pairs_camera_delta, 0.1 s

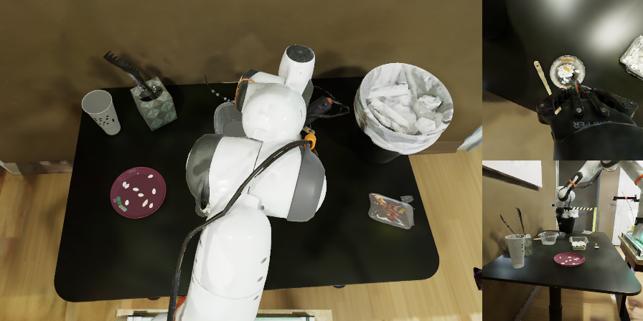R 140 -116 1173, -1 43 90, -79 55 -27, 8. Camera 1137, 0 -45 -89

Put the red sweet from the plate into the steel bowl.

position x=+16 y=-3 z=+6 rotation rx=-1.4 ry=+2.9 rz=+4.9 grip=-8
